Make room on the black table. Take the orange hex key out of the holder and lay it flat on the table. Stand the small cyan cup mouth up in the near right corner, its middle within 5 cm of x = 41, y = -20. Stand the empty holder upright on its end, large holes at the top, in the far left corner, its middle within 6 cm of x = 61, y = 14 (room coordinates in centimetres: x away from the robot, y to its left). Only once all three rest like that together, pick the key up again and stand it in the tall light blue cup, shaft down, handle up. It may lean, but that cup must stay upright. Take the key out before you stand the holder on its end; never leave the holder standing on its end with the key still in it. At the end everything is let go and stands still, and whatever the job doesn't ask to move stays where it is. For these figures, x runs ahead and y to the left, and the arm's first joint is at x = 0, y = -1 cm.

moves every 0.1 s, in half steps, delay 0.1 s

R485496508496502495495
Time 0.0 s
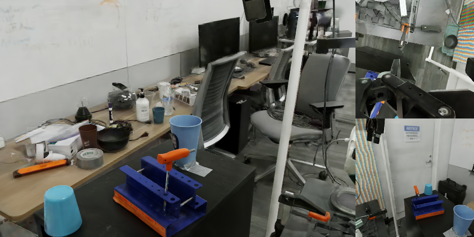C521 R526512355522596481466489406088e626447341

R470492513493504492495
R437492532484510483485
R407490550477514474489
R382506573472520464479
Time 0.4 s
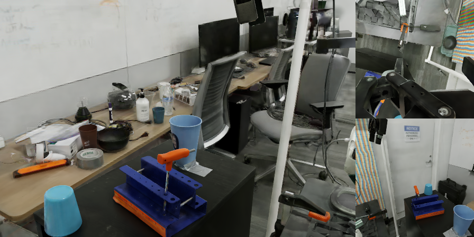C521 R524512355524595480466488407080e623445343

R367522587466524457488
R366548598466526454478
R370568603466526454488
R384588601467526455478
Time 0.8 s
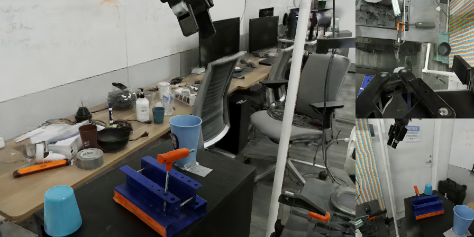C521 R506517368535586464453483413054e593440356

R397600599469524456487
R415610595472524460488
R428618591475522462500
R446628584477522463500
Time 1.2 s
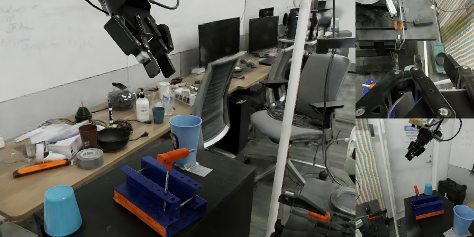C521 R493535383545573448440481422036e564447373

R457634579479520464500
R469640570481520467500
R479646564482518470500
R488638552485516474500
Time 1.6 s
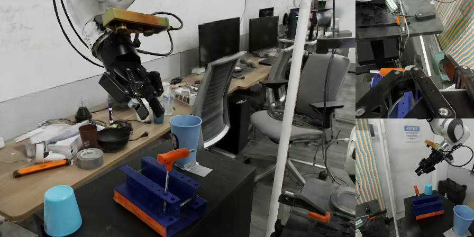C521 R489555393550561439432484428036e547461386

R495630543486514475500
R496598532488512480500
R495570522491510484500
R492532514495508488500
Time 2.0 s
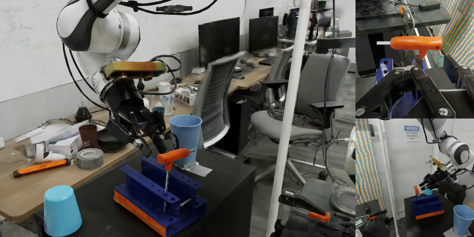C521 R489579400552551432426488434036e537478396

R490504510498506492500
R490486506498504495500
R493480505498504495500
R496482503498504495500
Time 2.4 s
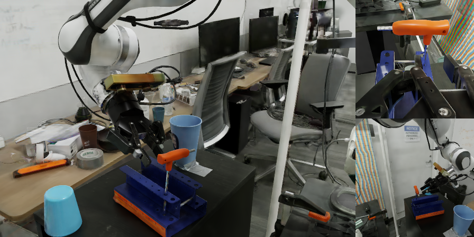C521 R489584402552549430425488435036e535484398

R497486501498504495500
R500490500
R500496500
hold
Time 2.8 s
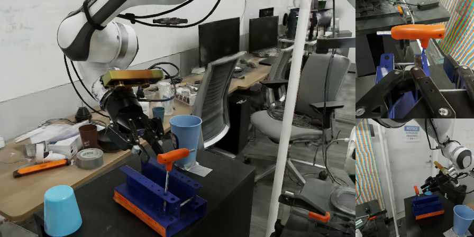C521 R488581402552548430424489436036e535484398

hold
hold
hold
hold
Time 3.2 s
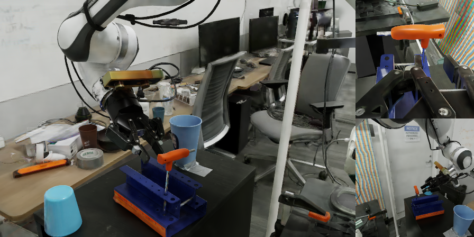C521 R488582402552547429423490437036e534484398

hold
R514506487499498502500
R529514475496496503500
R541522461495496504500
R548530449497496505500
R542526452498496508500
R534518457500496509500
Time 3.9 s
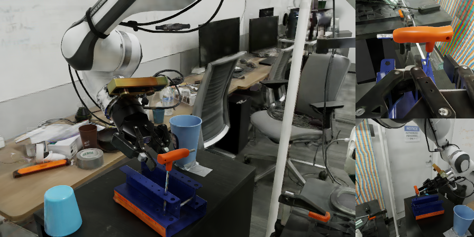C521 R492585398554544428423489437036e534484398

R524508468501496510500
R518504475504496509500
R515502481504498509500
R512504482504498509500
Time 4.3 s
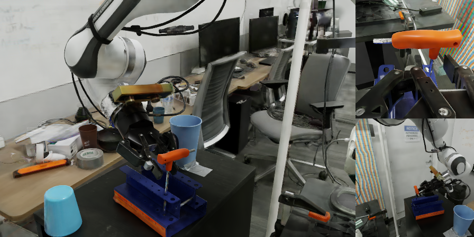C521 R495587395554543428424489436036e535482397

R511504483504498509463
R510504485504498509463
R507502488504496509466
R506502489504496509476
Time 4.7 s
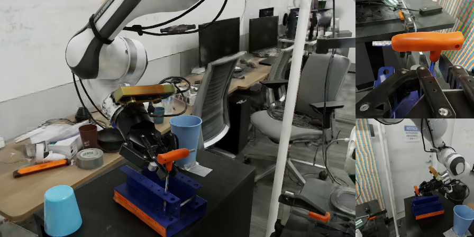C521 R496587394554544428424489436018e535481396

R505500491504496509486
R504500493504496509489
R505480496502498508489
R507462499502498508489
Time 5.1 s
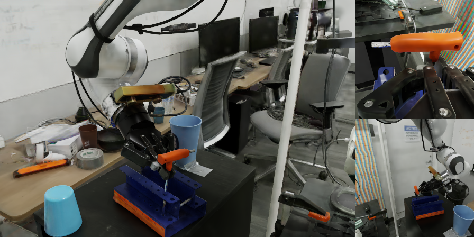C521 R496587394554545428424489436011e536480396

R511434501501498507490
R516412504502498505490
R520396504
R525388504
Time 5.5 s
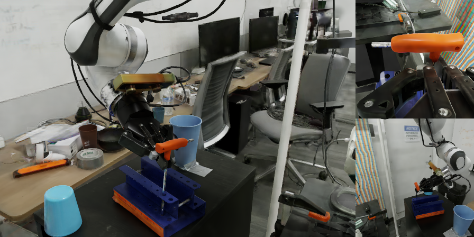C521 R495580395553547429424488436011e538476395

R528396503
R530406503
R528438499
R526466498
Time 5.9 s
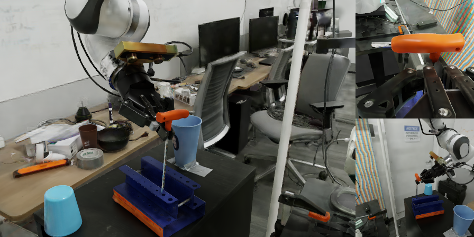C521 R496565396552548429425486436011e543469393

R522486496
R522496496
R520498497
R513496500
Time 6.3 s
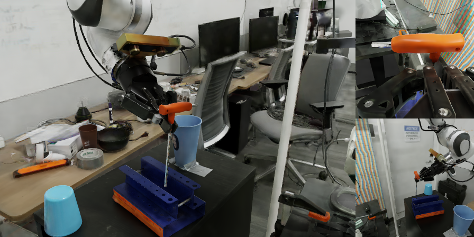C521 R497562395552547429425486436011e544467392

R508494502
R501494503
R499496502
hold
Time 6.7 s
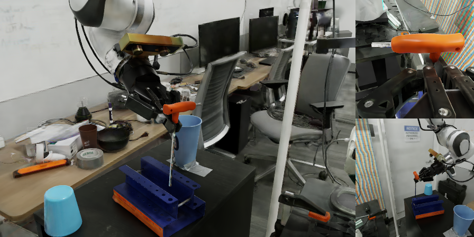C521 R499562395553547429425487436011e545466392

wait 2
R498504499
R497504501
R497504501
R497502501
R497502501
R497502501
R496486512508502498490
R498468521517504493490
R497438544533512488490
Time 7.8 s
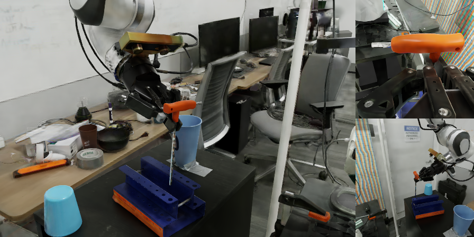C521 R499562396553547429425488436011e545466391

R498410563549516485490
R499394581561522483490
R498390588567524481490
R495406593570526483490
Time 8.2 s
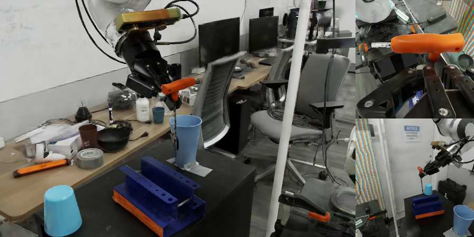C521 R499552406552559438419510442011e549461389

R495424595569528485490
R490452599570530488490
R483476604572532493490
R475504609572532498490
